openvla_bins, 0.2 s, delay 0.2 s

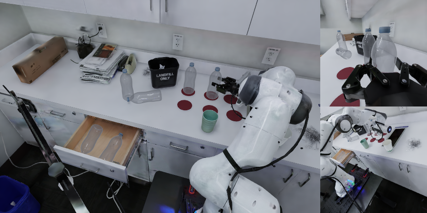R 337 -155 1251, -77 -41 49, 64 -53 55, 69. Camera 893, 0 -71 -70

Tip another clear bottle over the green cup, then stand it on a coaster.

128 128 127 129 128 128 255
